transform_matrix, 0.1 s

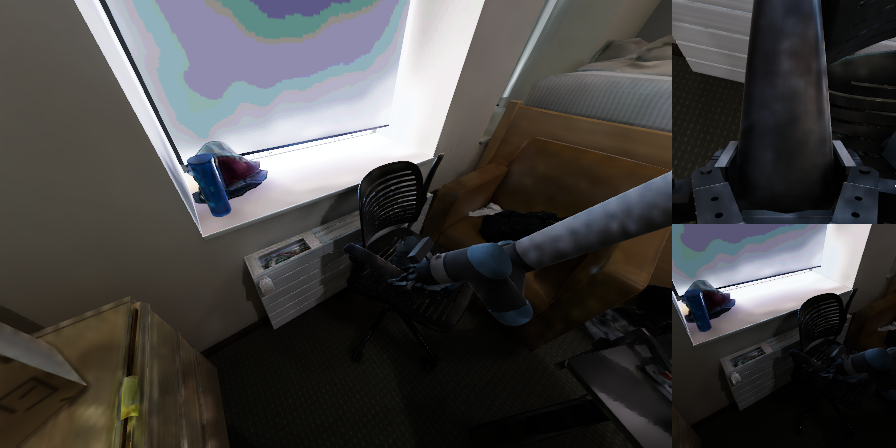R 476 594 -81, 48 37 -80, 61 -79 0, 50. Camera 119 874 488, 74 -15 -65, -18 -98 2
matrix: 0.630 0.610 0.480 0.476 0.485 -0.792 0.370 0.594 0.606 0.000 -0.795 -0.081; gripper: 0.050

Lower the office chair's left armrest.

matrix: 0.631 0.613 0.475 0.473 0.488 -0.790 0.371 0.595 0.603 -0.002 -0.798 -0.090; gripper: 0.030
